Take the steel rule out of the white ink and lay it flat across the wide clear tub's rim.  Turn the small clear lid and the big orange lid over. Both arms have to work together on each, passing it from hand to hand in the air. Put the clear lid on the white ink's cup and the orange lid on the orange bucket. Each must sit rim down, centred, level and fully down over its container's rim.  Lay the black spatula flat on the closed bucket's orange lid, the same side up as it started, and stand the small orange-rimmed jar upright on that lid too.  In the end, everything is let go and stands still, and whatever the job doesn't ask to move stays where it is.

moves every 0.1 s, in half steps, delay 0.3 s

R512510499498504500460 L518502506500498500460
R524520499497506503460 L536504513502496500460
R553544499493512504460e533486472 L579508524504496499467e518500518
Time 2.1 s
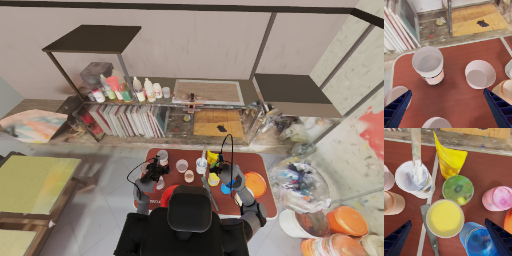C551 R551767369494582556599499512104e589738289 L442768376517558579597503477104e424763271

R573564498489518505465e537482465 L608512534504494499486e527498531
R593580496484524503477 L638518539504500501495
R600588497485524505490 L647520544504500499500
R608588499487524505500 L649522543504502499500e555486555
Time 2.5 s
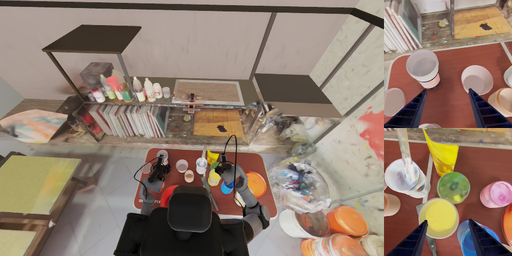C551 R561775369497585553600502504046e592738285 L454769381512557581599503483058e430763275

R610586496486524503500 L646522542e528478572
R610584496488522501500 L642524542504506501500
R608584497490522500500 L642522542504508499500
R603588494490522500500 L638522541503514497500e529454584
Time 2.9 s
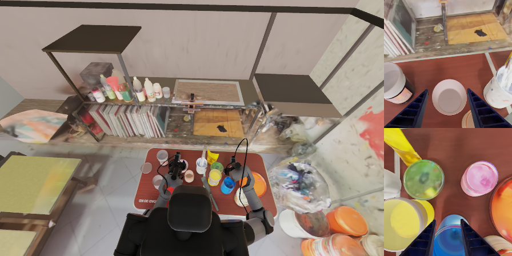C551 R581792369502589545599504487036e594738280 L483773390512554583599502485057e441760286

R595590494491520498500 L635518544505518497500e529444586
R569582495493516497500 L605514540505522497500
R545576492495514497500 L584504537505526495500
R521552495498508498500 L541498526503522495500
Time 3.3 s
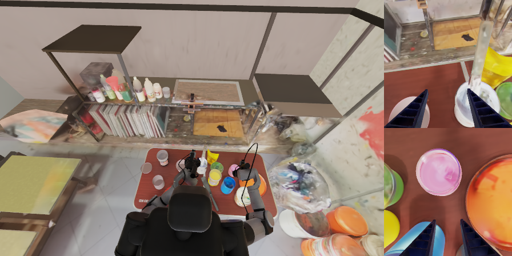C551 R603810368509592538596502472036e593738280 L512777399521551583597498477057e447753300

R509536494498504498500 L508490517503518495500e455476539
R502514502 L496492509502508498500e460482531
R498506500 L501492504
R498498502 L506498499
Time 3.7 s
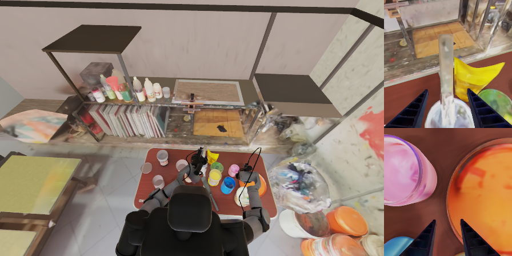C551 R609822367513593535594500466036e591740283 L522777404537548580592495461057e447747309

hold
hold
hold
hold
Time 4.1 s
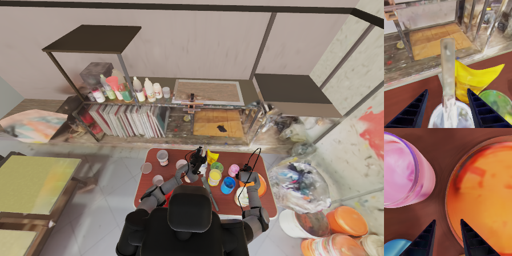C551 R609822367513593535594500466036e590740283 L523777405537548580591496460057e443744312

Le484484520
Le472464539
Le469454546
hold
L494502501
L494504501
L494504501
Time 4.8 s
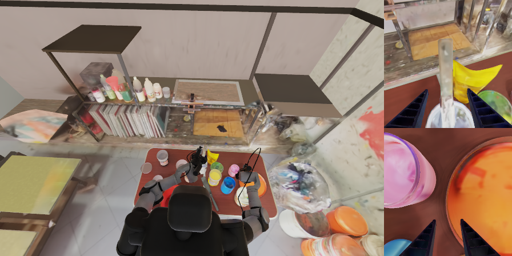C551 R609822367513593535594500466036e590740283 L524776404538547580591495459057e440740317

L496500501
hold
hold
hold
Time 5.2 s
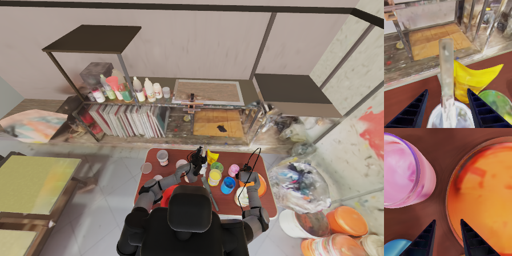C551 R609822367513593535594500466036e590740283 L523777405537548580591496460057e440739318

L505508513
L513514524
L518522535
L520526545
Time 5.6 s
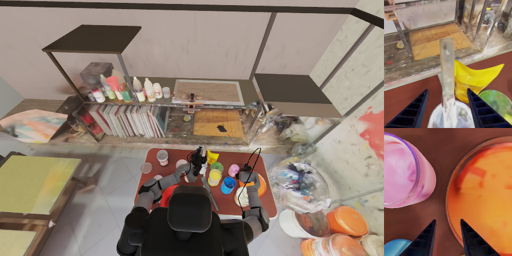C551 R609822367513593535594500466036e590740283 L523777405538547580591496460057e441737318

L515524540e542470513
L509518533e534470513
L508514525
L507512521
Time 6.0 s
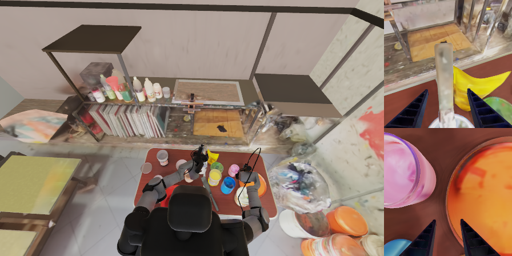C551 R609822367513593535594500466036e590740283 L528782413538548579591494460057e449734319

L503508512500500500460
L501502504500500500460
L500500502500500500460
L500500500500500500476
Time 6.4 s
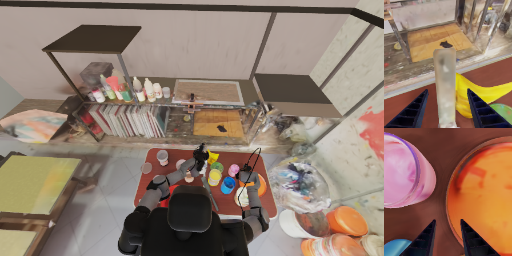C551 R609822367513593535594500466036e590740283 L529784417538547580591495460034e454731320

L500500500500500500477
L500500500500500500477
hold
hold
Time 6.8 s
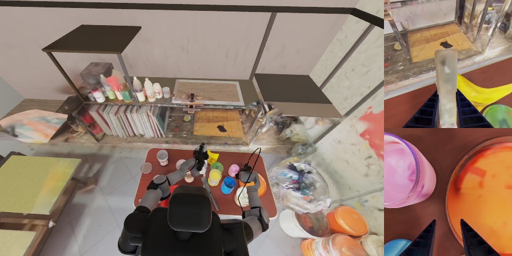C551 R609822367513593535594500466036e590740283 L529784417538547580591495460025e454730321

L500486502
L501468506
L505444511
L507430513
L510400516
L510376518e487430536
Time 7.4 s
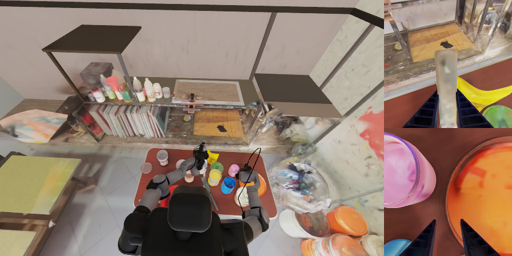C551 R609822367513593535594500466036e590740283 L529777418537548579592496460025e453726323

L513364522e491420535
L511370520
L503400514500494492490
L494424510499484484490
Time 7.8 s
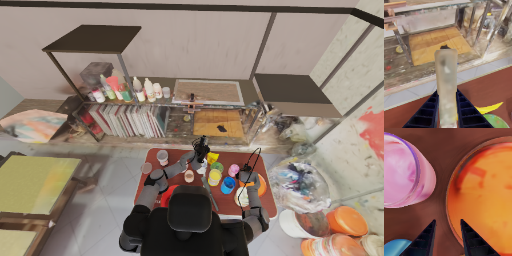C551 R609822367513593535594500466036e590740283 L530757421537548579592495460025e451718327

L466466495492470473490
L447488483486458466490
L417528469477450462490
L406544461475446459490
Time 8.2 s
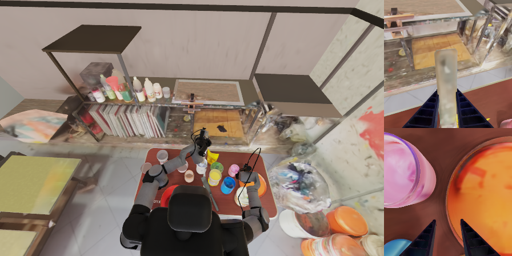C551 R609822367513593535594500466036e590740283 L528741423533546583595483472025e450712329

L391562460473444459490e445544492
L394568458471444459490e446542487
L391574459469446462490
L393576460467446460490
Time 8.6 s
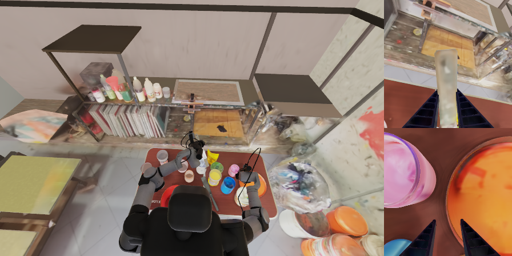C551 R609822367513593535594500466036e590740283 L508750416514554583588454516025e441720328

L389578463465444461490
L391580462465444461490
L392584464465442463490
L392584466463442463490
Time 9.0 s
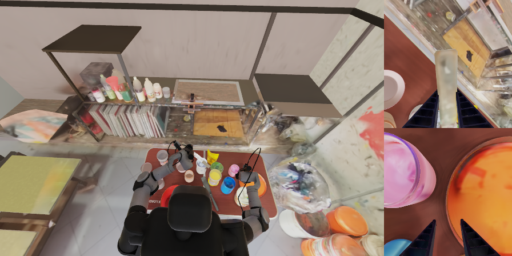C551 R609822367513593535594500466036e590740283 L485766408500571570557442559025e431728324

L395588468461442463490
L395592468460440466490
L411602466461444474490
L421608468463448480490
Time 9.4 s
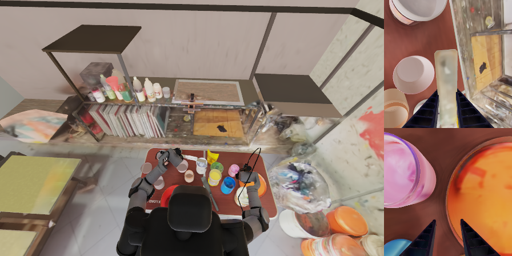C551 R609822367513593535594500466036e590740283 L464783401497588548511453588025e424735319

L459602470473466490490
L484590473482482502490
L505562478491496506490
L506538489495502507490
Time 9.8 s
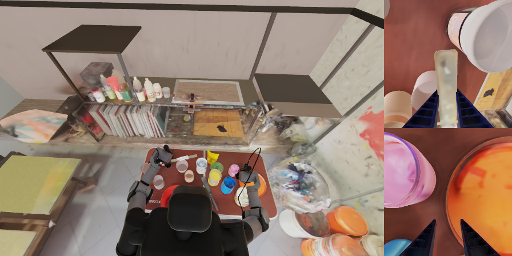C551 R609822367513593535594500466036e590740283 L449804395498597524473476593025e423738317

L505516497
L502504500
L501498504
hold
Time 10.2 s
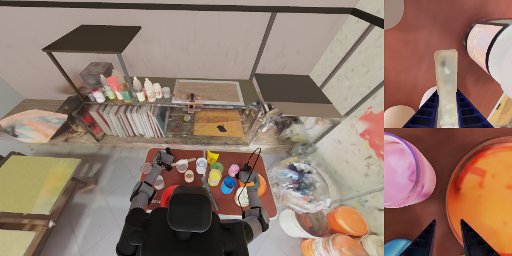C551 R609822367513593535594500466036e590740283 L450813391494598519473480594025e426739317

hold
hold
hold
hold
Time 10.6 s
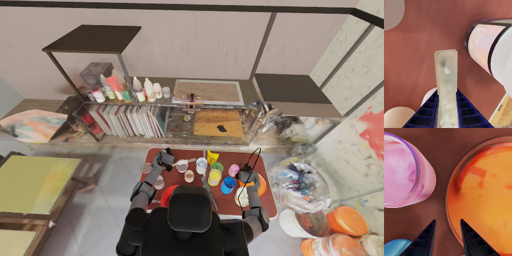C551 R609822367513593535594500466036e590740283 L450813392494598519473480594025e427739317

hold
L499518496
L499536494
L496544491
L496540493
L497532497
L499526496
L500512498
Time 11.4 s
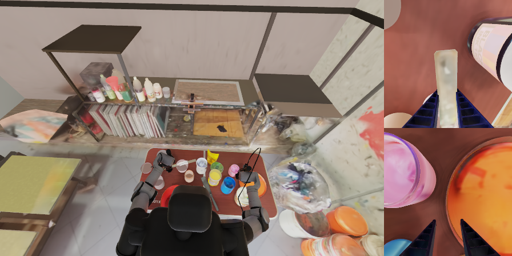C551 R609822367513593535594500466036e590740283 L450820391494598520473479594025e428740316

hold
hold
hold
R499514506 L498500500500500500522
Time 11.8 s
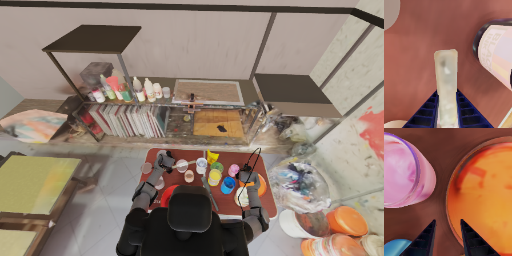C551 R609822367513593535594500466036e590740283 L450823391494598519473480594025e430740316

R500528510 L498500500500500500522
R501540514 L500500500500500500518
R504546518 L500498500
R503540516 L499482496
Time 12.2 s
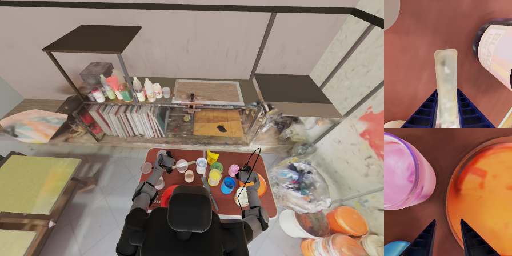C551 R609825368513593535594500466036e589741285 L450823391494598519473480594043e429740316

R505532511 L500466492
R506526509 L504446489
R504522507 L505434487
R501512504500502500464 L504444491
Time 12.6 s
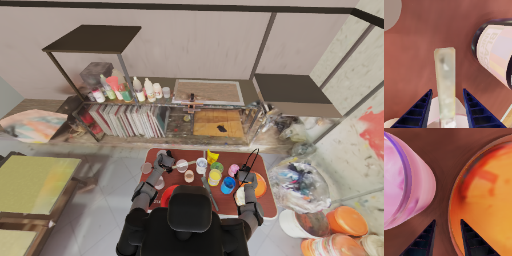C551 R610833371513593535594500466036e584740292 L450818390494598519473480594045e427740316

R500504502500502500464 L503464493
R500500502500500500478 L501486496
L500496498
hold
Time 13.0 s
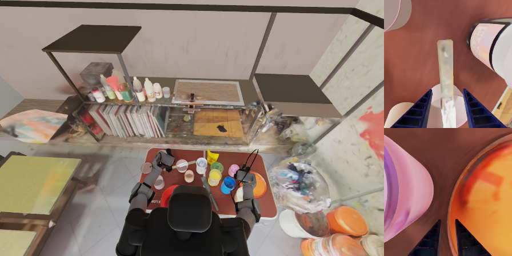C551 R610836372513593535594500465003e582740295 L450809388494598520474479594045e424740315

hold
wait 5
R503484505 L498498500505504497500
R508466510 L498496500509508496500
R518440517508498507498 L496492499516516497500
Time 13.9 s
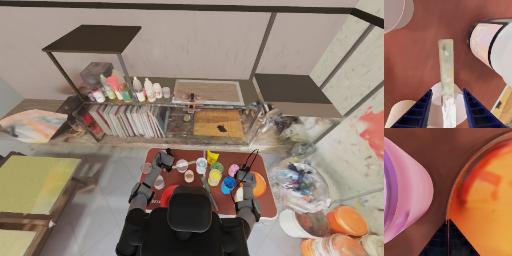C551 R610836372513593535594500465003e582739295 L450808388494598520473480594045e423741314

R521424522513494513498 L498488498519520494500
R524396517524486523498 L495482495526528490500
R516374515534478532498 L496474493534534486500
R508362498535476529498 L497468484535538484500
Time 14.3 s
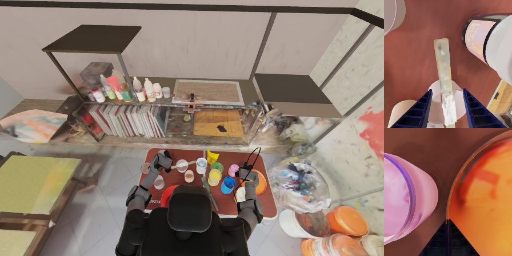C551 R611822376503591542595511470003e589737290 L449806388502595532484468594045e414745306

R486362485533474528498 L499464478537540484500
R465368471528472525498 L502456473537538482500
R455372461523474520498 L506454464535538480500
R436384453516474517498 L511442459534536478500
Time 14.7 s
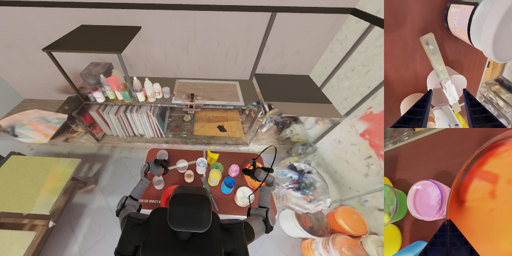C551 R609795376474576560593537494003e598733279 L450799385525582552505445584045e400747291

R425394447514474515498 L512438450534536478500
R412406444508476517498 L519430445534534476511
R408412443501478516498 L520430440532530477511
R400418444496476519498 L526428439530526477506
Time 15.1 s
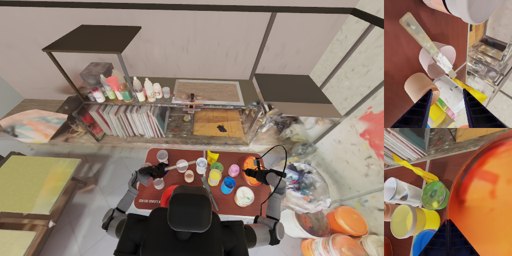C551 R594771366452563561585550516003e602732268 L454786376553560559515424564048e389745275

R396422445494474520498 L526428439527522476500
R393424450489474525498 L526424439529518473500
R389422453486474528498 L526426439531514473500
R389422459481472533498 L523426438532512470500
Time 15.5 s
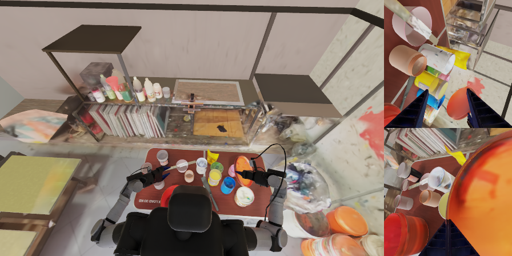C551 R575756356435556551574561527003e603732266 L459772364572539558512411545056e386743263

R389420461478468538498 L523424436536512468500
R393414468475468544498e496484556 L515430439540510467500
R394410472471468547498e490486557 L510434443542508466500
R404406480468468552498 L501444451542506466500
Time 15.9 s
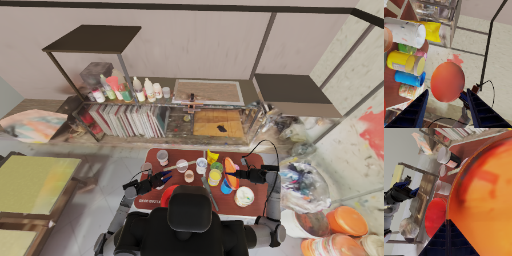C551 R551739347414542529550582530003e602731272 L465755351583507555495402520056e395749251

R406398482468468558498 L496450454544506468500
R413392488468470560498 L491458459545506470500
R420388491469470562498 L489460461545504472500e528516525
R429384495469474566498e431538540 L488468466542504476500e510510528
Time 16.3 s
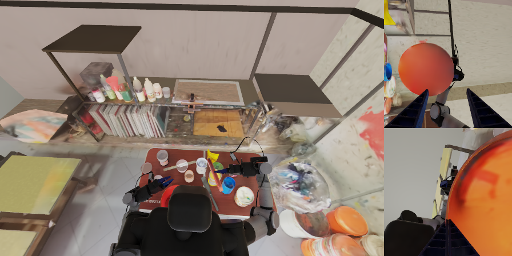C551 R530718342400507501507598516003e595733285 L466742338584470545472405489056e409756246

R436386496469476566498e424544527 L491476469537506482500
R450408497475480553498 L491482479530504485500
R462422496483486543498 L493486485522502489500
R477442499488492531498 L494490491517500492500e482498518
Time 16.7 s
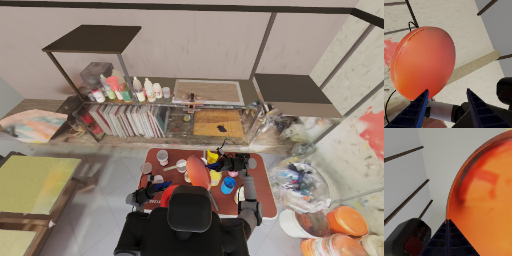C551 R515694341410458486459591491003e582741293 L464735330578444528455419462056e414760250

R483458496491492523498 L496492493513500493500e473494516
R491478498496496511498 L503500495505502497500
R495494497
hold
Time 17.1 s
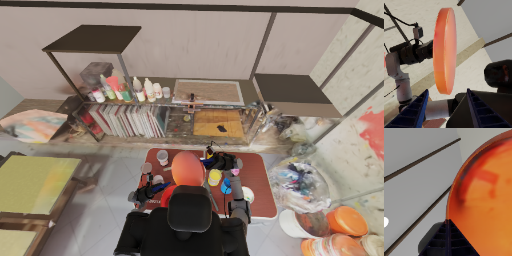C551 R509681341425436485439576478003e571746295 L462732327574436520450428452056e414760254

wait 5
L505488505
L512476510498500502500
L525460513
L536454513498502502500
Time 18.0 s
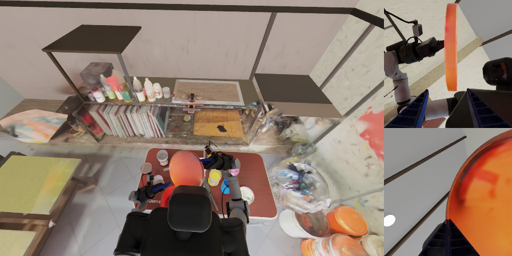C551 R508680340426435485438576478003e569747296 L463732328574435519450429452056e413760255

L533462509e486496501
L528470504e484494503
L523482503
L519484502
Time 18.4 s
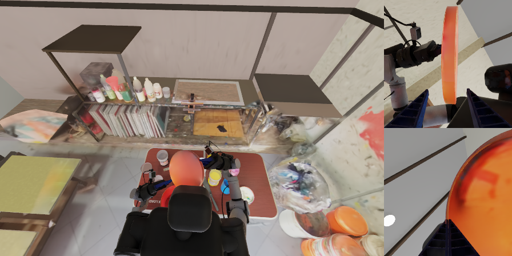C551 R508680340426435485438576478003e569747296 L468723331574436519450428453056e413760255

L511492502500500502460
L506496501500500502460
L502498502500500500460
L500498500500500500477e490496500
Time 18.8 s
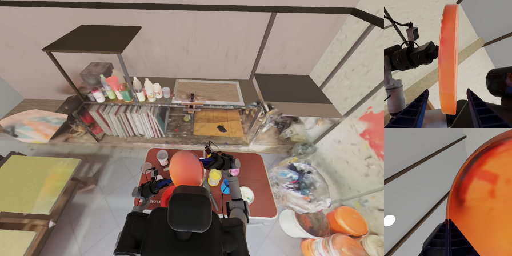C551 R508680340426435485438576478003e569747296 L472721331575436519450427453042e411760256

L500500500500500500478e489496498
L500500500500500500478
hold
hold
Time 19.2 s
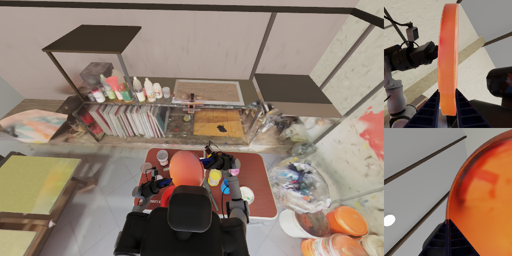C551 R508680340426435485438576478003e569747296 L472720331575437519450427452023e411759256

R500502500498500500524
R500502500498500500524
R511512506500500500517
R523522511
R542540524499502496500
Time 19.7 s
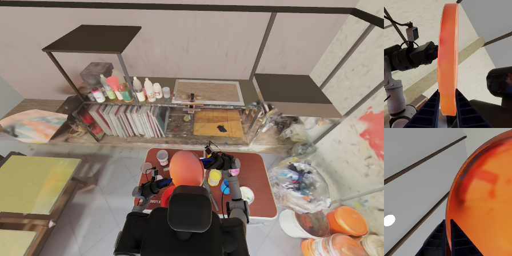C551 R508680340426435485438575478023e570747296 L472720331575437519450427452023e411759256

R554552529500506492500
R552578521507516474500 L498508498498500502490e483492496
R543598507513522456500 L495514495497500505490e480490492
R536618494516520443500 L488530490492502510490
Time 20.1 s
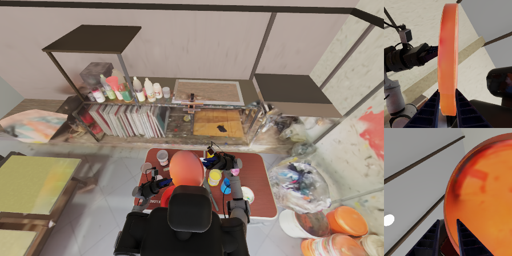C551 R516688344424437485441578479025e574745295 L472720331575437519450427452023e409759256

R530630485515516439500 L483542487488504513490
R526634480515512437516 L474558483487504517490
R523634474514510435516 L471570480486504521490
R521634473514508435509 L467578479483504524490
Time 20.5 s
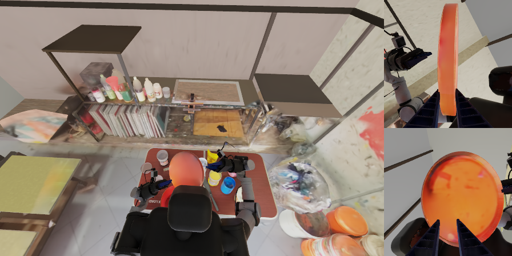C551 R523712343404472492473596495025e585740290 L470725330579442521454422457023e405756254

R521634475514506435500 L464582477481504525490
R521632475514502435500e548462457 L462582476481504525490
R523632474516502435500e544462458 L459582474482504522490e480482484
R525636472516500433500 L459580472482504522490e485484487
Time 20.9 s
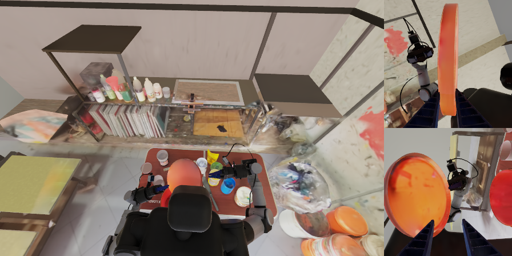C551 R527740339402521498520598507041e596734282 L464741325588458523467412467023e398752250

R525632472514498435500 L458580475482504522490
R525630476515496437500 L457578473483506524490
R527630476517494437500 L459580472483504524490
R527628476518492441500 L463578473483504524490
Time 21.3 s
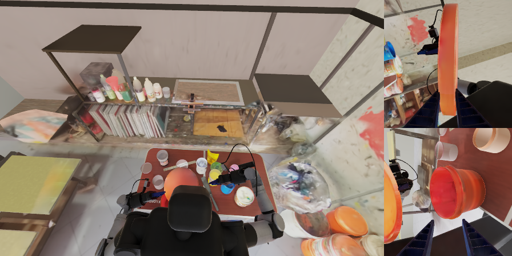C551 R534769335424564505564575517041e603729275 L456758319594476524481404480023e393747247

R525628474518490443500 L466578475482506522490
R523626474517490447500 L471570480484506520490
R517622474516488453500 L479564486485504518490
R513604477513490464500e466552485 L488550490489502515490
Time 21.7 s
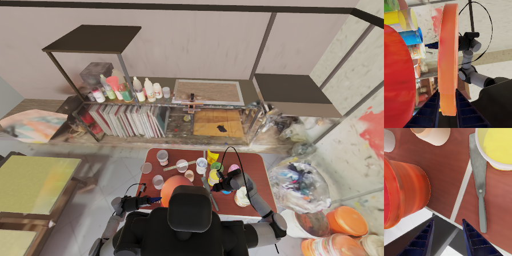C551 R542796332461591514590535527041e603730272 L448774314597496522498400492023e389744247

R509588476509490474500 L493540495490502512490
R509560484504494483500 L497526497494502510490
R503538485502496491500 L500518500497502505490
R503516493 L500508500
